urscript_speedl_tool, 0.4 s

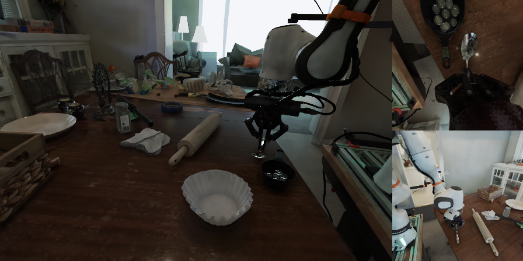R 229 308 573, 2 100 -1, -91 2 42, 10. Camera 334, 2 42 91, 100 -5 0

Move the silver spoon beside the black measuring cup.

speedl(in_tool([0.001, 0.000, 0.009, 0.00, 0.00, 0.00]), a=5)
rq_move(254)
